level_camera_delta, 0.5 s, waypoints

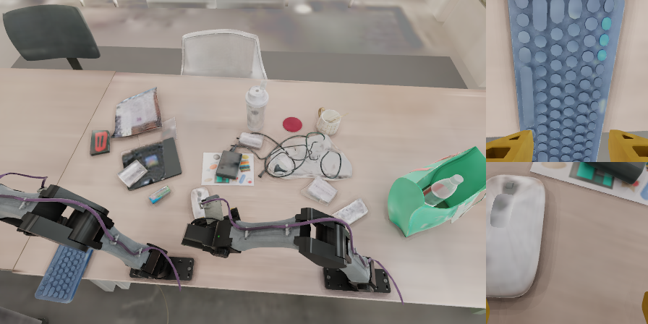R -90 842 311, -12 67 73, 96 -11 26, 89. L -569 781 241, 5 100 3, 100 -5 -7, 42. Camera 912, 0 85 53, 100 0 0

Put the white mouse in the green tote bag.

R446528495511505513501 L500500500500500500501
